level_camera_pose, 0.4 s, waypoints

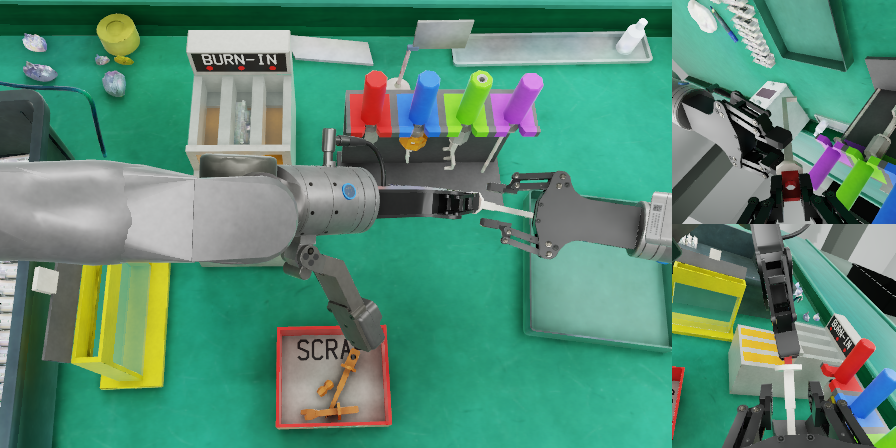R 179 549 245, -96 14 23, 16 -41 90, 30. L 140 530 243, 80 54 27, -60 68 42, 14. Camera 838, 2 93 38, 100 -2 0
R545637311404514523516459590030 L535633311580554527440568542014

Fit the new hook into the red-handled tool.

R542637312404513523516459590000 L535633311580554527440568542000
